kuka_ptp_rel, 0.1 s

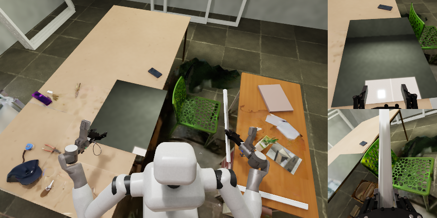R joints -46 27 54 -123 60 40 31, 340 -414 207, 89 31 -34, 14 -89 -43, 31. L joints 29 43 -58 -120 -21 56 -65, 366 436 255, 75 -33 -58, -39 -92 2, 70. Camera -151 45 1288, 54 -3 -84, -6 -100 -1

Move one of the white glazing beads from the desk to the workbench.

R: PTP_REL {A1 5.58, A2 1.61, A3 -5.66, A4 0.76, A5 -2.21, A6 0.36, A7 2.36}
R: GRIP(0.0)
